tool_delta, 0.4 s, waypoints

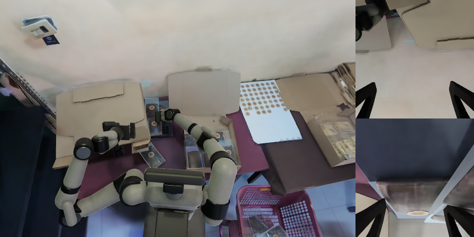R -81 1216 745, -7 87 49, -99 -1 -11, 69. L -237 848 479, 8 61 79, -100 4 7, 89. Camera 1263, 1 86 52, 100 -1 0

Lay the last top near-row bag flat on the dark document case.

R546470414489523501501 L500500500500500500501
